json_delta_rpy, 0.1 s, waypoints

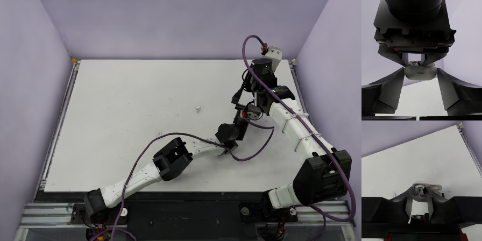R 423 -260 246, 85 -18 -49, -28 -95 -13, 27. L 402 -265 227, 69 -32 65, -36 -93 -8, 68. Camera -169 6 949, 52 0 -86, -1 -100 -1

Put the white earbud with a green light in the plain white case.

{"right": {"position": {"x": -3.9, "y": 0.2, "z": 4.7}, "rotation": {"roll": -0.3, "pitch": -0.9, "yaw": 0.0}, "grip": 0.18}, "left": {"position": {"x": -0.7, "y": 0.1, "z": 0.2}, "rotation": {"roll": -0.5, "pitch": -0.3, "yaw": 0.2}, "grip": 0.31}}
